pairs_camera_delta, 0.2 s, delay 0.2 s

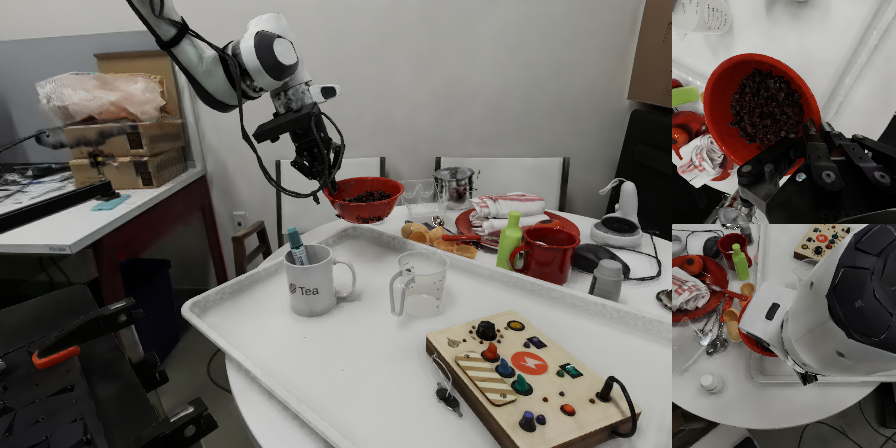R -12 -72 818, 35 90 26, -85 18 50, 4. Camera 396, -7 -92 -39

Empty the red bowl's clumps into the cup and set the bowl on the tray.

position x=-4 y=-3 z=-16 rotation rx=-2.0 ry=-0.1 rz=-0.9 grip=-4
